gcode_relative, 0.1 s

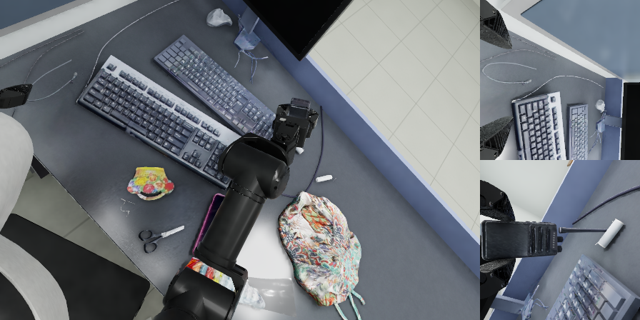R 705 -360 167, 90 -12 -42, -8 90 -42, 51. L 380 229 173, 81 -12 -58, -14 -99 0, 92. Camera 113 -159 848, 46 -15 -88, 39 -85 35

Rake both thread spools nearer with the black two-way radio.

T1 G91 G1 X-3.0 Y0.3 Z0.6 A0.0 B0.0 C0.0 S10.4
